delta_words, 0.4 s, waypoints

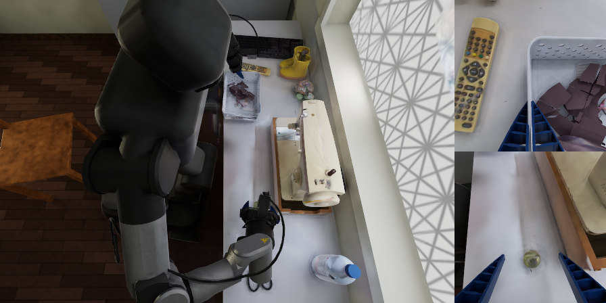R 123 910 165, 11 74 66, 99 0 -17, 80. L 74 927 813, 44 89 -14, -6 -12 -99, 3. Camera 980, 0 92 40, 100 0 0

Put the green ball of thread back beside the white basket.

R right 0 L right 11 down 1 away 18 tipaway 1 ccw 4 tipleft 1 close 3
